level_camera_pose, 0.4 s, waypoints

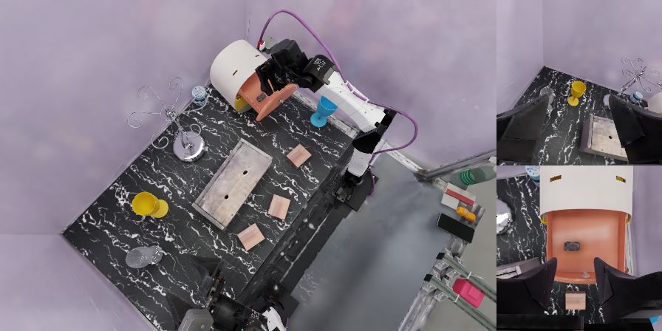R 82 763 531, -48 70 53, 74 -1 68, 57. L -138 576 -82, -90 -2 43, 42 -26 87, 91. Camera 1056, 1 96 28, 100 -1 0
R520691383452570553574499568057 L466644230410498543542474587091

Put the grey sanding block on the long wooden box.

R518697383460580545575500566057
